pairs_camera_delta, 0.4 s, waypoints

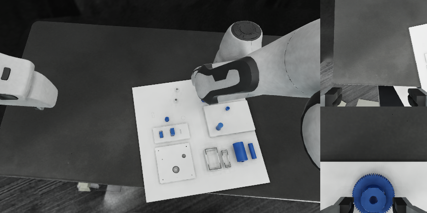R 201 -78 843, 0 35 94, 99 -14 5, 45. L -298 -7 517, -1 34 94, 100 6 -1, 78. Camera 807, 0 -35 -94

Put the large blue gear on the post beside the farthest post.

R: position x=+0 y=+5 z=+14 rotation rx=+0.1 ry=-0.2 rz=+0.0 grip=+1
